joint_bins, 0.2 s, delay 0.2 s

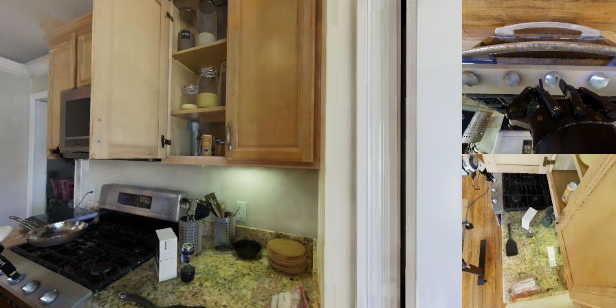R joints 82 53 -18 -91 -25 149 90, 353 639 32, 48 -1 -88, -3 100 -2, 48. Camera 48 -461 519, 90 43 1, 43 -90 2

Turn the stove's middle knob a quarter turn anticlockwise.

127 128 129 128 128 128 128 24
